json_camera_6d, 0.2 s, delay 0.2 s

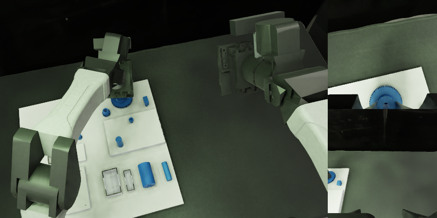R 164 -66 707, -18 -32 93, 97 -21 11, 74. L -123 -38 914, -1 -3 100, 100 -5 1, 30. Camera 819, -1 -48 -88
{"right": {"position": [0.164, -0.066, 0.707], "rotation": [-0.162, -0.923, -0.349, 0.971, -0.213, 0.113], "gripper": 0.074}, "left": {"position": [-0.123, -0.038, 0.914], "rotation": [-0.048, -0.998, -0.034, 0.999, -0.048, 0.012], "gripper": 0.030}}

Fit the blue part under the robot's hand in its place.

{"right": {"position": [0.164, -0.065, 0.707], "rotation": [-0.162, -0.923, -0.348, 0.971, -0.213, 0.113], "gripper": 0.074}, "left": {"position": [-0.125, -0.058, 0.876], "rotation": [-0.057, -0.995, -0.079, 0.998, -0.057, -0.002], "gripper": 0.020}}
